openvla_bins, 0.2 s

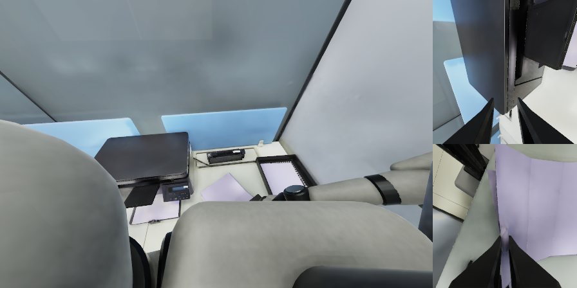R 164 317 524, -19 75 63, -58 -61 55, 10. L -379 146 381, -10 -4 99, 9 99 5, 32. Base. Camera 692, 0 -69 -72

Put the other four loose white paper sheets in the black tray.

129 128 128 128 128 128 0 128 128 128 128 128 128 91 128 128 128
